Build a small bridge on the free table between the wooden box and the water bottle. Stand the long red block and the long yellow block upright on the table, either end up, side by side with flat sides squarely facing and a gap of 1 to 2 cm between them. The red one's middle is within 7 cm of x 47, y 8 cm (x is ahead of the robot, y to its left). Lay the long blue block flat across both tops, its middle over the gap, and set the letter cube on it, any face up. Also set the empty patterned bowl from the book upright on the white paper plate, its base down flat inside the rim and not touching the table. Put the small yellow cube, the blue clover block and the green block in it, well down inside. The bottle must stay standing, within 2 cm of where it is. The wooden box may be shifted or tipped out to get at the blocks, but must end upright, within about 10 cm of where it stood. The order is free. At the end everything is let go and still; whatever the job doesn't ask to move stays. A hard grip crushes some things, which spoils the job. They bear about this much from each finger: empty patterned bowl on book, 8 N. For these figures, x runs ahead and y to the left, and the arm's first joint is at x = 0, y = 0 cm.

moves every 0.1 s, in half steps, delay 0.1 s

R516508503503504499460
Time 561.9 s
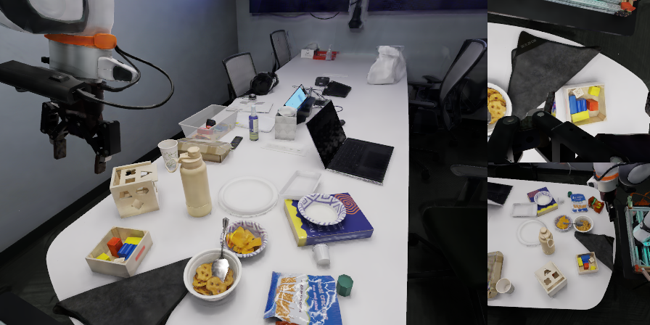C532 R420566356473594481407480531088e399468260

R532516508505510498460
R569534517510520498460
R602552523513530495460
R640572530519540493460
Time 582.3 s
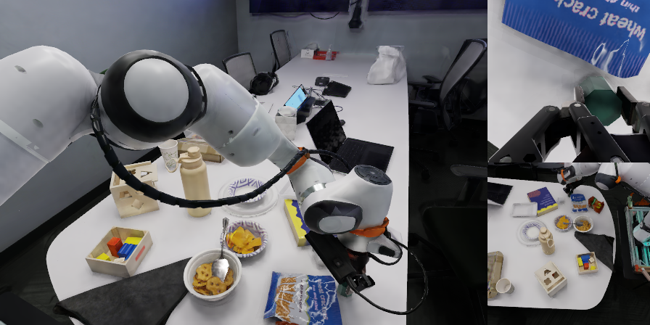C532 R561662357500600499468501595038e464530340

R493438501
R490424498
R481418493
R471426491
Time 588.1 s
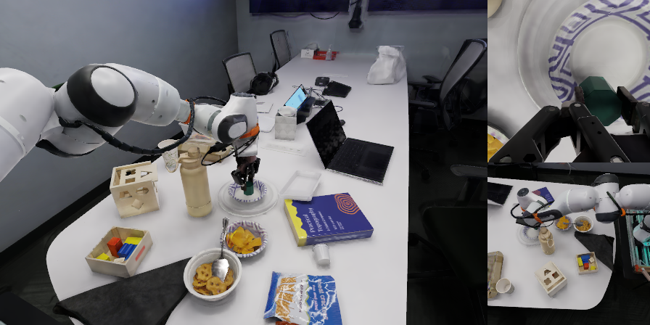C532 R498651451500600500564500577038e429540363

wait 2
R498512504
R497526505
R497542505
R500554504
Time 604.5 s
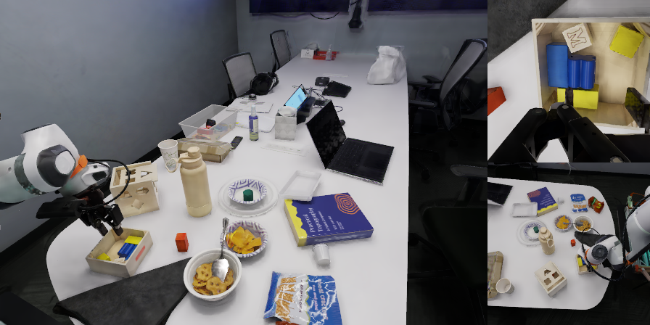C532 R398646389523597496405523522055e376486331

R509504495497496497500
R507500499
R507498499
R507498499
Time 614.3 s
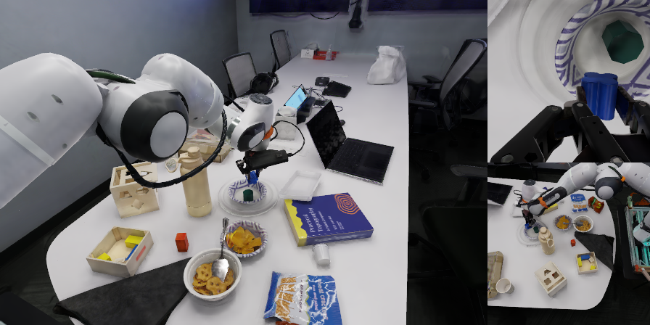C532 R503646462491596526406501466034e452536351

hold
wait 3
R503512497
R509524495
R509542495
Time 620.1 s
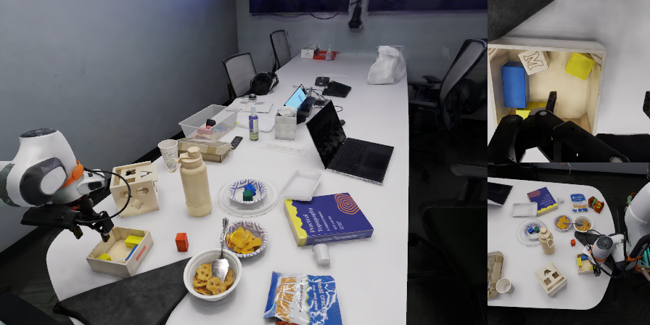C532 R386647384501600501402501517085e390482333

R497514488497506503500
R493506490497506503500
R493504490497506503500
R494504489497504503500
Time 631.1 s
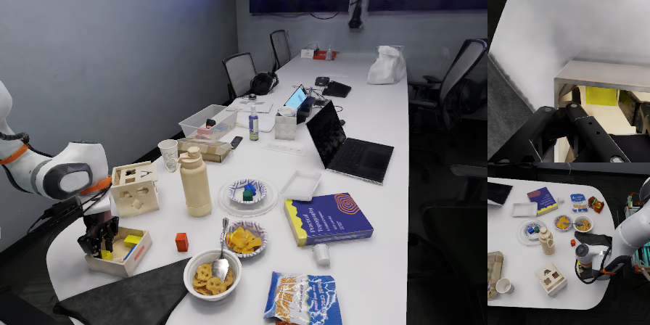C532 R389662383495597474522526594043e375498343

R504514502500496500460
R501506503502496501460
R502498501502496501467
R502498501502496501467
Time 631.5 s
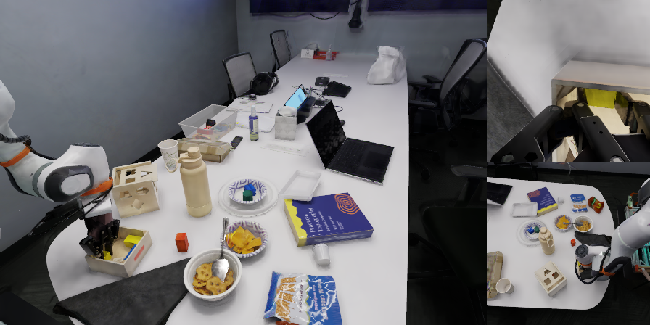C532 R389663383495596474522526594033e375499344

R502498501502496501467
R504484502
R503470503
R506444505
R509416509
R511402505
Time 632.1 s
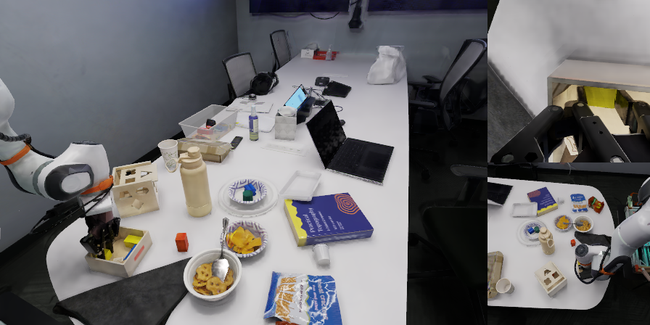C532 R390661385495597476521525595033e376498343

R507398494
R501412483493500501490
R500428476494500499490
R498452471492500498490
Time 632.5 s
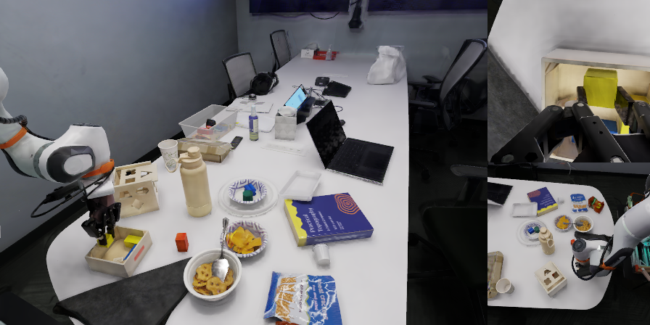C532 R392650390494597478519523595033e378491339

R499468469492500498490
R499478469492502498490
R501482470493502497490
R500482471493502497490
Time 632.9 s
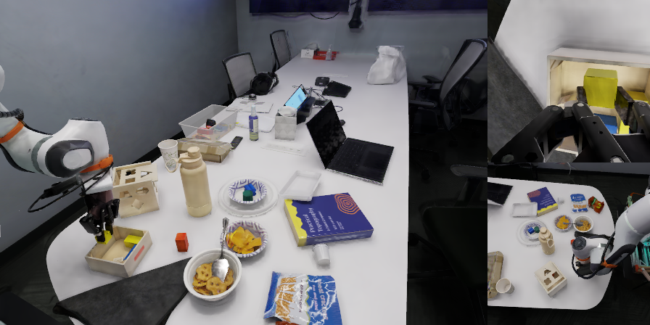C532 R392647389494597477519523595033e379489336

R499482473493500497490
R497482479
R496486485
R499490493
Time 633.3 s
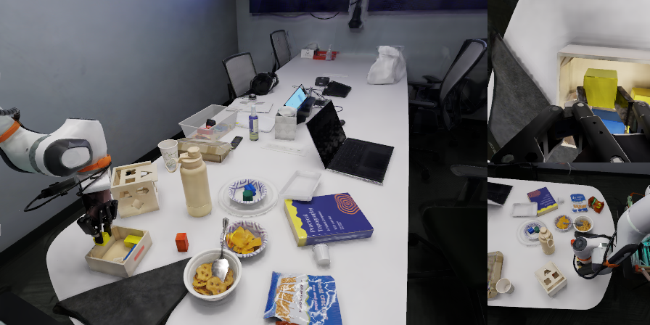C532 R391645386495597475520526595033e379488335

R502496496
hold
R501504503
R501504503
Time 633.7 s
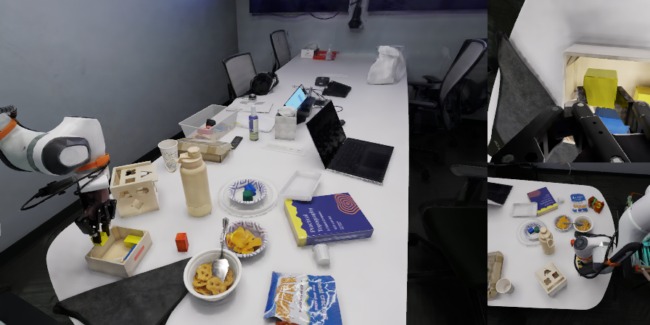C532 R391644385495597474520526594033e379486334

R501504503
R501504503
R501504503
R501504503
R501504503
R501504503
R514496502503492503490
R530488503505484504490
R564470501508464510490
R593452499513450515490
R627428497519432522490
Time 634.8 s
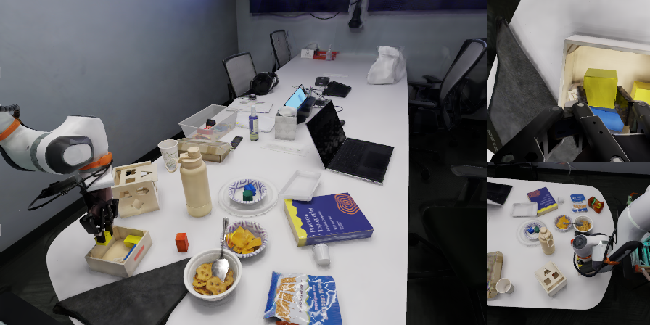C532 R398643386497597474506526596033e383485333

R646410495523420526490
R654402496528410530490
R655402499530404531490
R647412511531400528490
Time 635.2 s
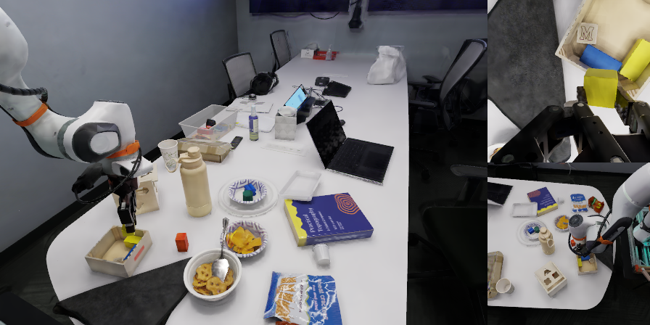C532 R419633386495598480469518593033e395479329

R640424521532396526490
R629442536532394521490
R623456548531394519490
R615472566531392514490
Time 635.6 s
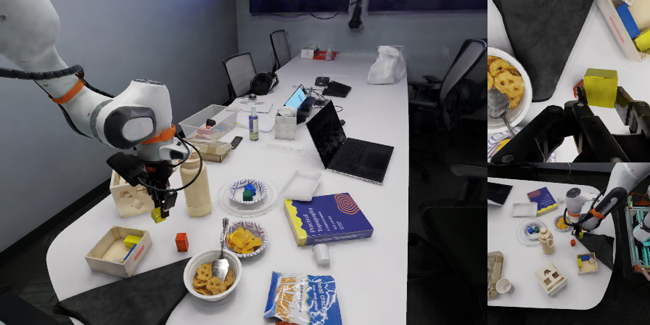C532 R444622389490599492421497561033e409474323

R608484581531394514490
R600502597532394512490
R600516608531396510490
R596532622532396508490
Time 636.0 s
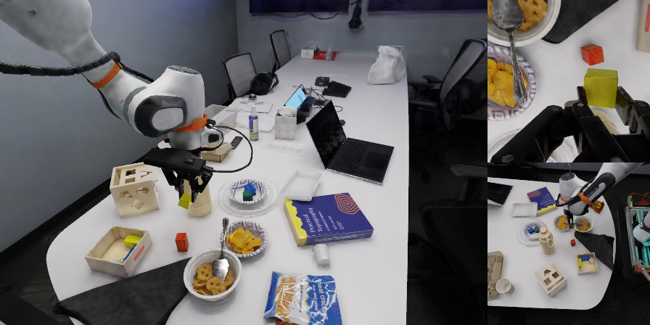C532 R460618399486599501402486511033e417477326

R591540632532396506490
R584550647534396503490
R580556656537396502490
R570562667538396500490
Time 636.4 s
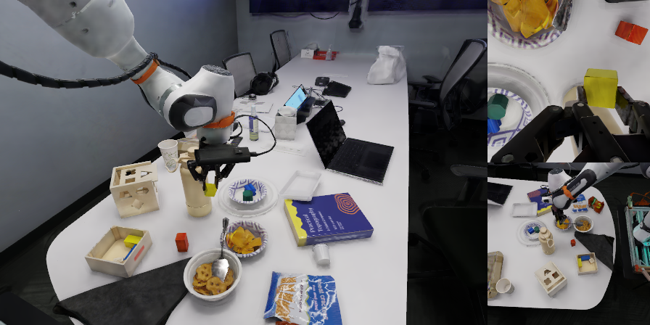C532 R473621416483598508410488457033e425486336

R566566676539396501490
R561570683542398500490
R558572688542400500490
R556578674540410499490
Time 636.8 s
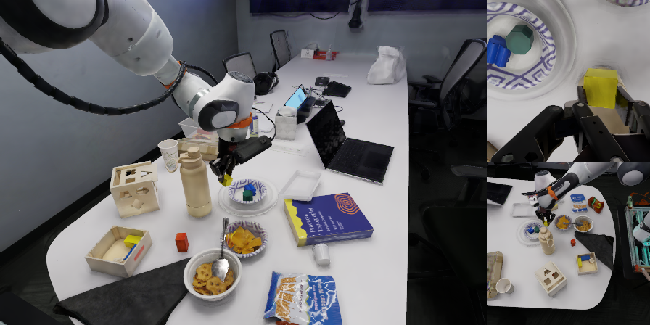C532 R481629438478596515444500417033e436502346

R554580659537418497490
R543588621528440497490
R533592590521458498490
R522582561515474500490
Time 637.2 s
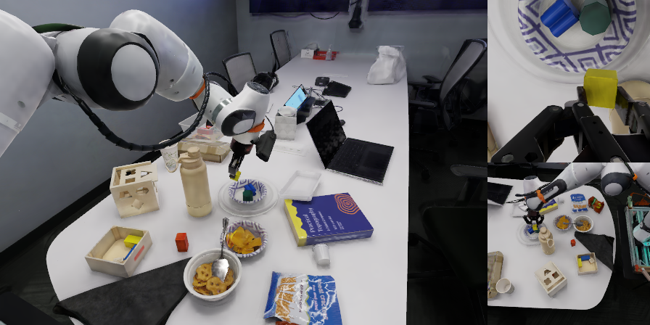C532 R486638453474595519472512405033e444520352

R513566543511484501490
R507538532508490502490
R506516525508494502490
R503504521507494503490
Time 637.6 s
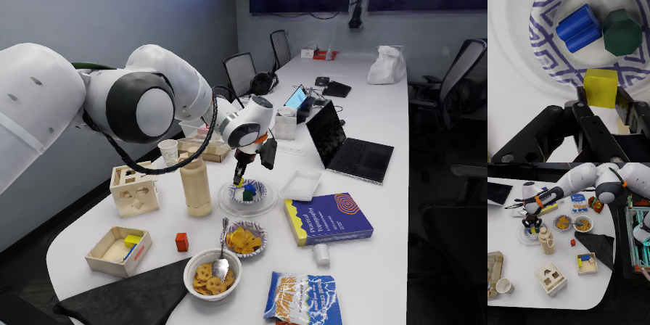C532 R488648458473594520478514403033e447533354

R501498516505494503490
R500500513505496503490
R501504512505496503490
R500506509504496502490
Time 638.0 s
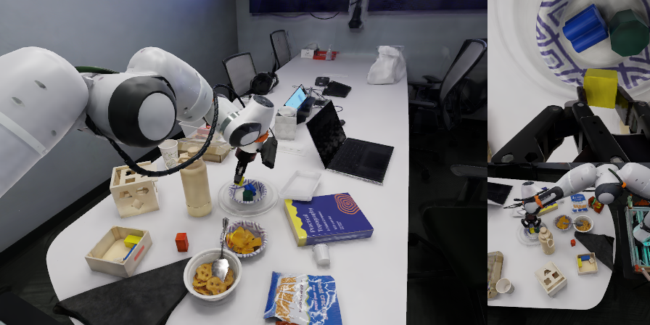C532 R488647459473594521479516403033e447534354

R499506506
R498504504
hold
hold
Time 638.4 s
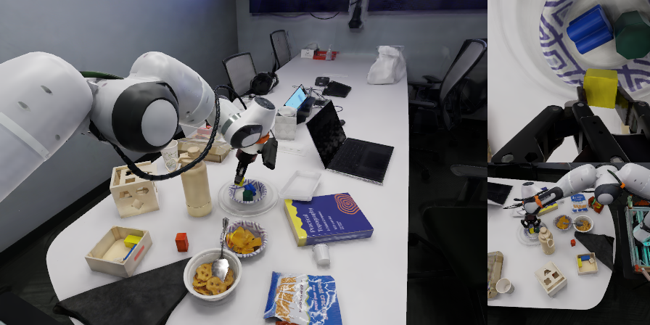C532 R488648460472593522481517403033e448536354

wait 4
R500512500
R499528502
R499544502
R501558503
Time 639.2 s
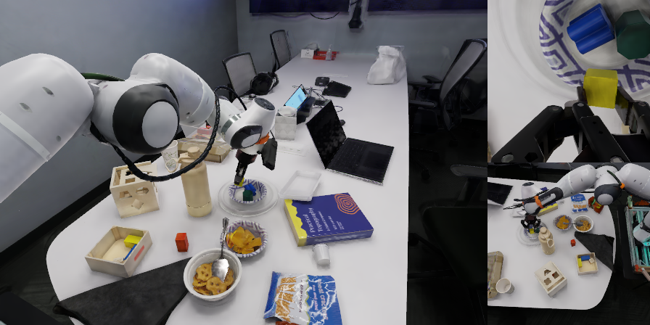C532 R488650459471593521481516403033e448538354

R503556503
R504550506
R507532510503500497514
R508518512503502497511
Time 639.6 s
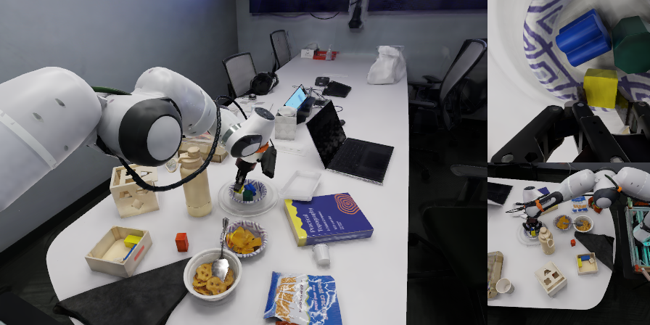C532 R487657458471593520481515403033e448543355

R508506512503502497511
R508502510503502497505
R507502508
R506504507
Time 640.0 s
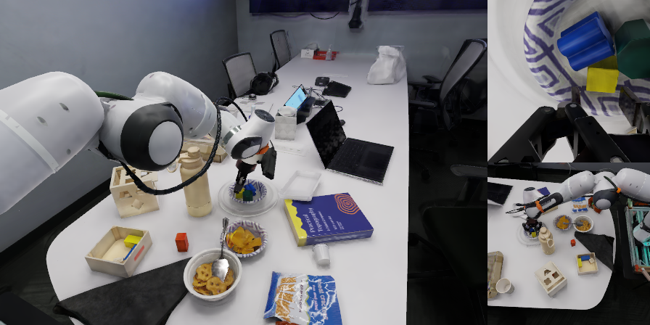C532 R488657459471593521481516403044e448545355

R506506505
R505506504
R505504504
R503502503
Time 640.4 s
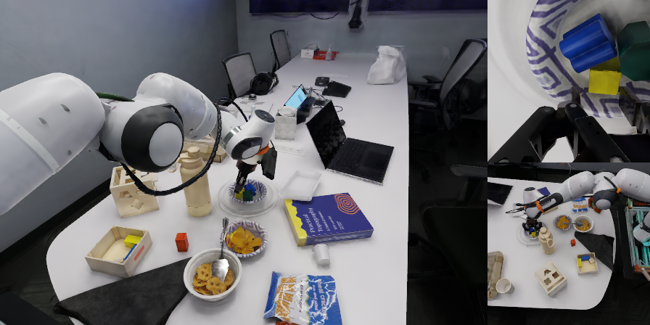C532 R488658460471593522480516403044e448545355

hold
hold
hold
hold
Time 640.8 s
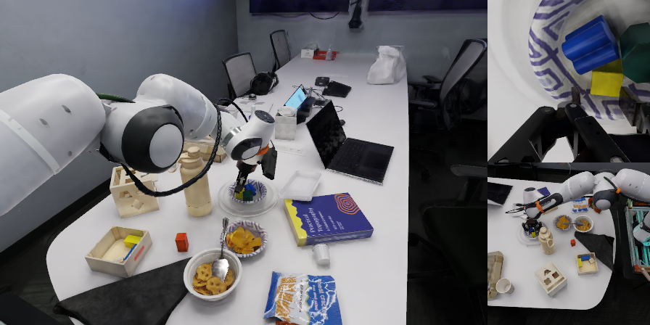C532 R488658460472593522480517403044e448545355

hold
R503484495
R507466490
R513432482
R518402471497502501500
R497398439491522505460
R472406408483542508460
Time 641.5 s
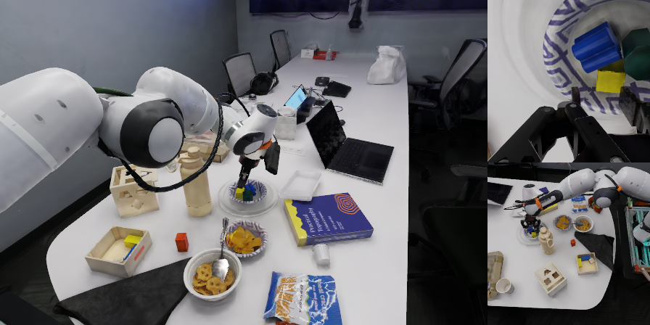C532 R493650461474593524478519404041e448538354

R441428371474568512460
R416444344471586515469
R401456318466600515479
R388470289461606517489
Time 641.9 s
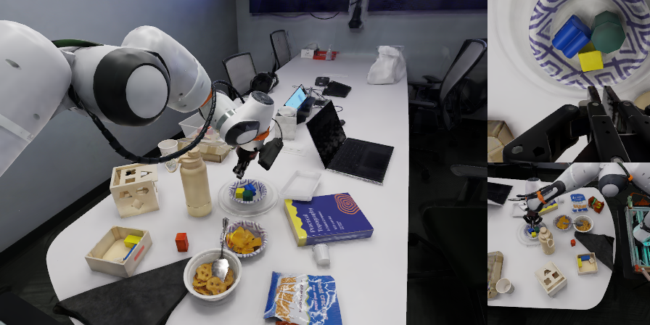C532 R490640454478594527450513414006e446521351

R378486265456610519500
R375494255456612519500
R378488269459614516500
R386470299465616513500
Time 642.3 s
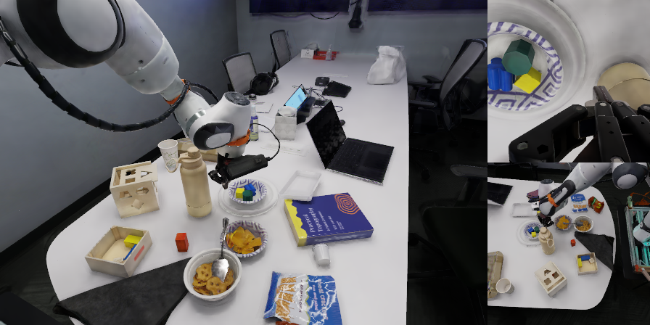C532 R474639428483597518410492457000e433499346

R383460333473616510500
R379458356476616509500
R372466377480618506500
R365474391480618504500
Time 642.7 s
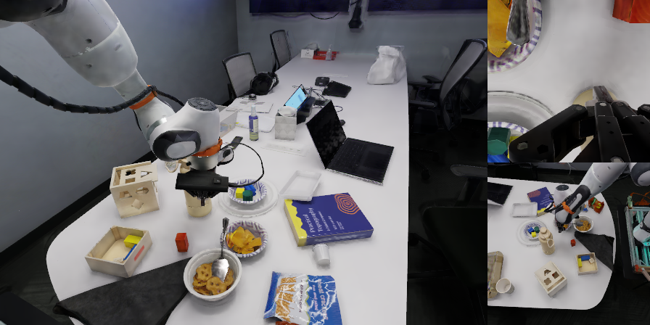C532 R458637410488598512402486513000e420488340

R358482412483618503500
R351490427486618502500
R352496438487616500500
R397494450491586500500
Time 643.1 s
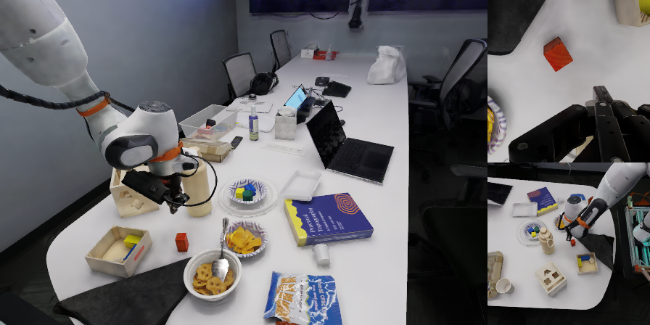C532 R438637404493599509420489559000e409483336

R404496455491584500500
R443492461496564500500
R425496461493578501500
R408500460491588500500
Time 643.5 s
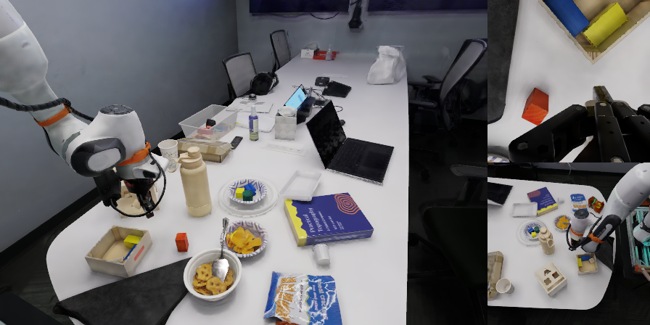C532 R422638401497600507447492584000e397482335

R422500464491574500500
R414504462489572499500
R415510460489576499500
R427524462487572500500
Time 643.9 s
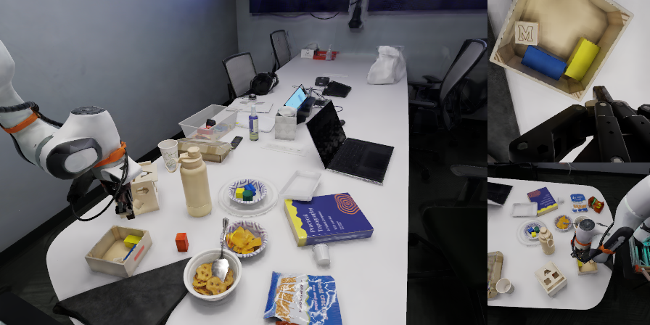C532 R408638400499600506480494598000e387482332

R437538464488564501500
R466544469490546502500
R490546478493530501500
R504534486495520502500
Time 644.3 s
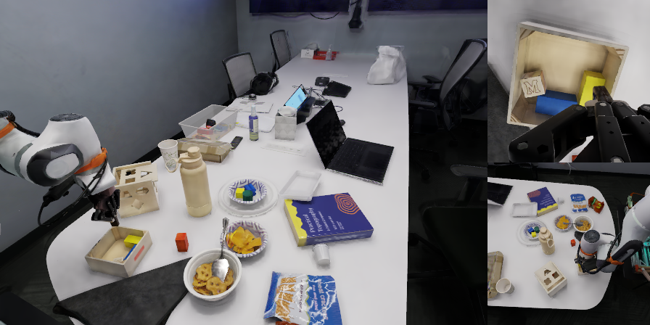C532 R397642397501600502505498600000e379485332

R509520491495516502500
R508508493497514503500
R506502492498512504500
R505500489497510505500
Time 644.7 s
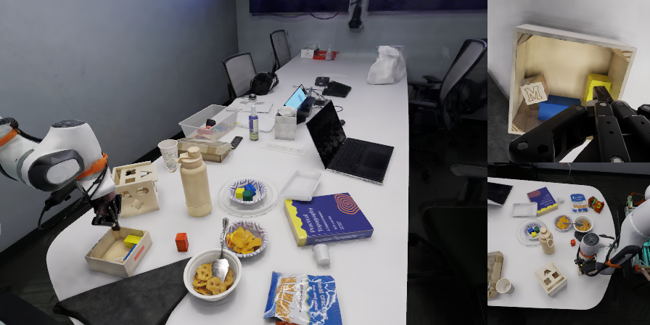C532 R397646396502600501508499600000e377488334

R505498489497510505500
R505498489497508505500
R502498490497506503500
R500498491
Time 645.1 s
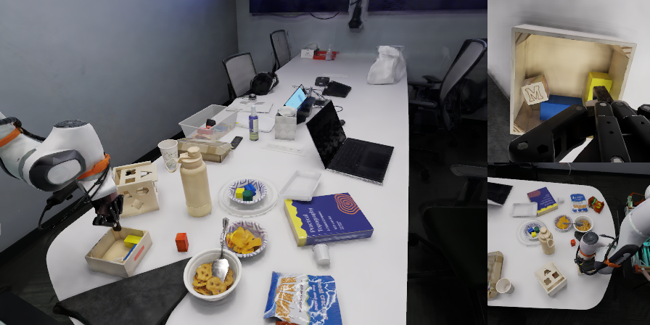C532 R399646396501600500512500599000e377488334

R496496494
R497496497
R499496497
R498494499
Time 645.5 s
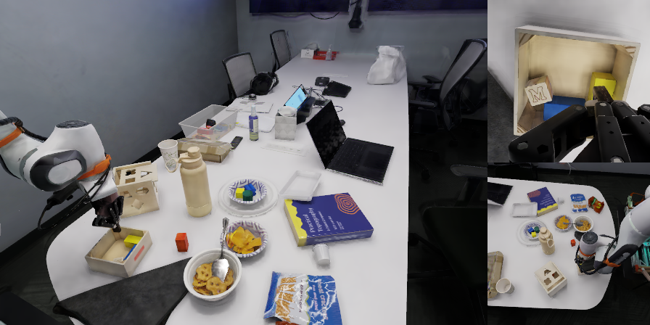C532 R398646395501600499513501599000e378488334

R498494499
R498496499
R496496498
R497498497
hold
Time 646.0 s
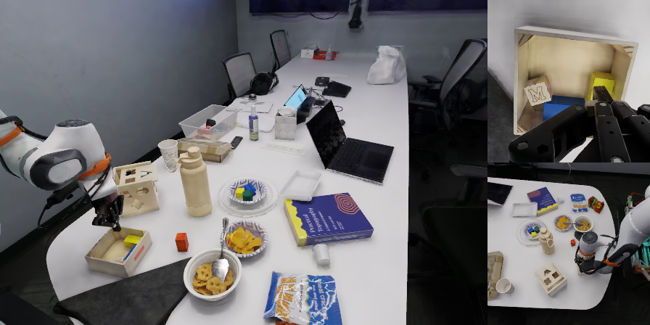C532 R398646396500600500513500599000e378488334

R502500496
R502500496
R503500497
hold
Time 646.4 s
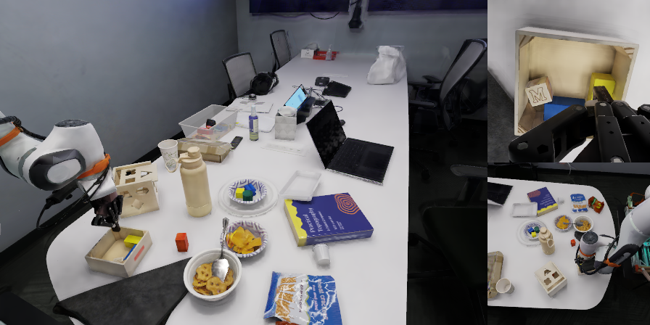C532 R398646395501600499513500599000e377488334

hold
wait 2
R489512504502506501500
R479524508502512501500
R471548511502516501500
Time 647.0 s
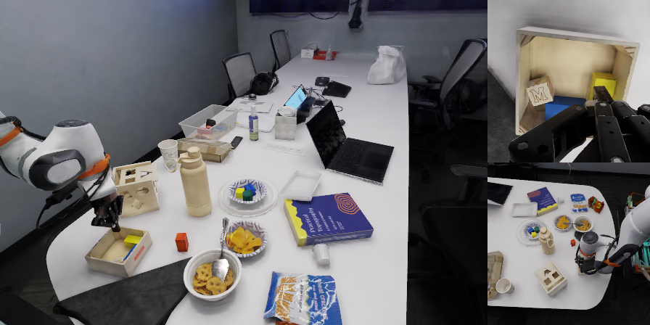C532 R398646395500600499514501599000e377488334

R471570515500518500500
R484576519501514498500
R500576524502510496500
R509560524504506495500
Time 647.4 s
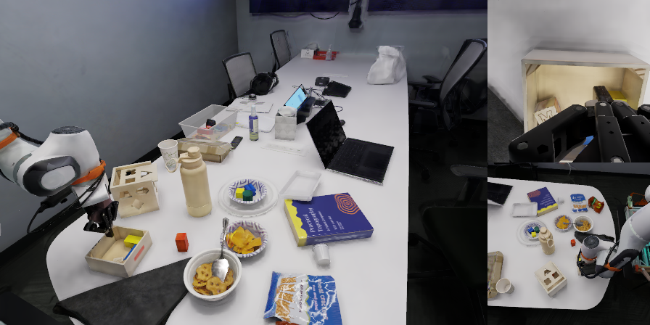C532 R392652394498600498521502598000e375491336

R511544523504504495500
R510530522
R506522520
R504520520
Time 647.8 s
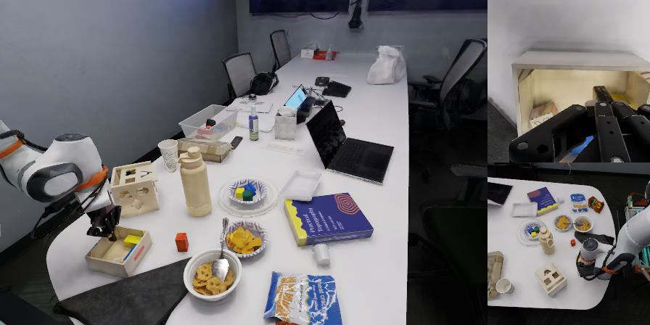C532 R393655394500600498522502598000e374494339

R504520520
R506530516
R506540511
R506540507
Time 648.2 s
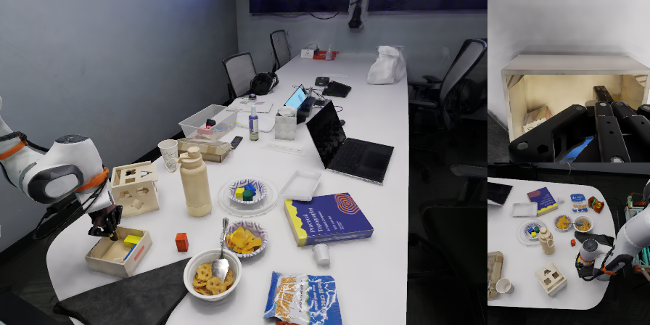C532 R393657396500600500524500597000e374496341

R504538506
R502526505
R502514505
R510506502
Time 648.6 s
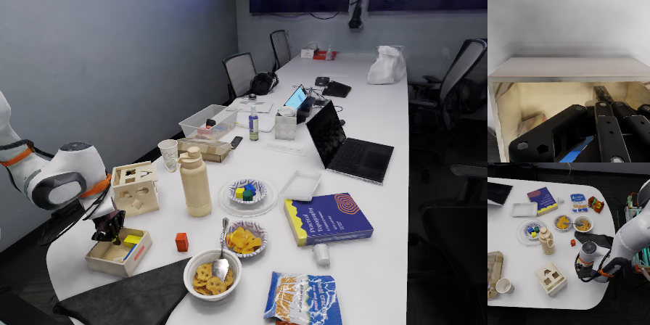C532 R393662396501600499524501597000e374500344

R519500498
R521498492501490503500
R523498489499484502500
R518496484500478500500
